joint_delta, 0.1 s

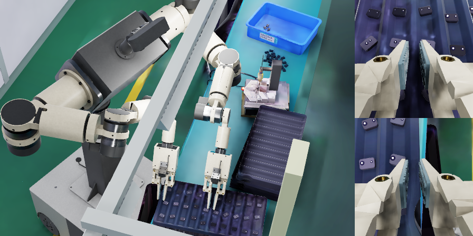R joints 28 121 142 64 89 -85 -19, 508 -162 85, 23 -45 -86, -89 -45 0, 11. L joints -30 109 14 -46 -94 36 -2, 667 -81 83, 30 -60 -74, -90 -44 0, 11. Base. Head 0 60. Camera 1330 -1067 1761, -44 53 -72, 77 64 0

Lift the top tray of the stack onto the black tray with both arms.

R459492517502452479517489 L515506505517498492514489 B500500500 E500500
